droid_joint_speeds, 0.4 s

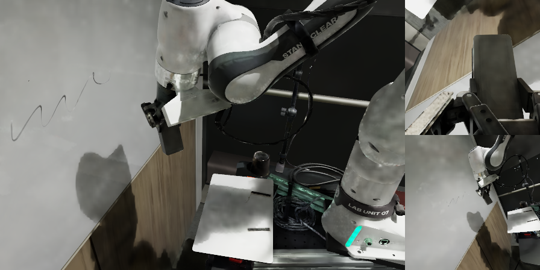R joints -18 -21 30 -145 -19 139 67, 485 41 320, 29 -31 -90, 68 73 -3, 48. Camera 228 593 683, 25 -80 -55, -96 -29 0

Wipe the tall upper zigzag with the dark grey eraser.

[-0.02, -0.17, 0.29, -0.37, -0.18, 0.21, 0.49, 0.90]
